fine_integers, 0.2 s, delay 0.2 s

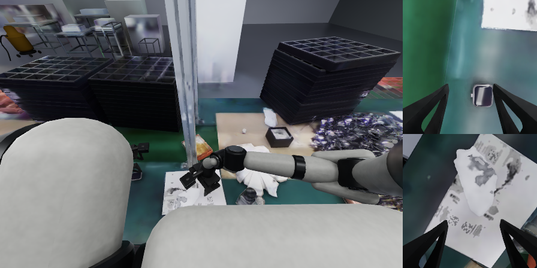R 321 66 79, -20 28 -94, 80 60 1, 78. L 436 351 65, 5 -35 -93, -99 -16 1, 66. Base. Camera 65 60 650, 70 0 -72, -1 -100 -1
32065,6590,7894,-12701,-25257,-2337,7833,43564,35142,6474,21900,-18538,3921,6590,0,0,0

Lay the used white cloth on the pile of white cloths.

32377,8732,6415,-13221,-25829,-1840,7800,41998,36658,6390,21962,-18734,3647,6664,0,0,9
